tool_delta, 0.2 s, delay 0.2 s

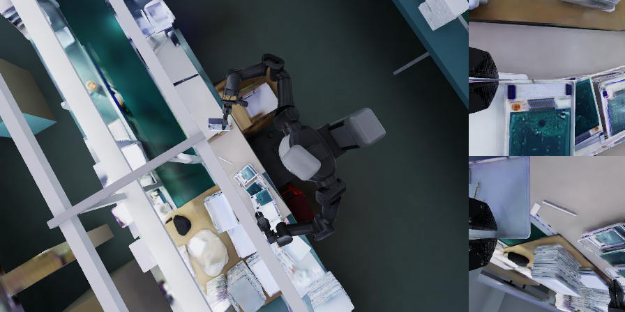R -78 1268 272, -21 53 -82, 13 -82 -56, 8. L 179 1444 -348, -20 89 40, 89 0 45, 2. Camera 1529, 0 100 6, 100 0 0

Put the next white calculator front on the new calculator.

R538589569444480528492 L439501472498499503498
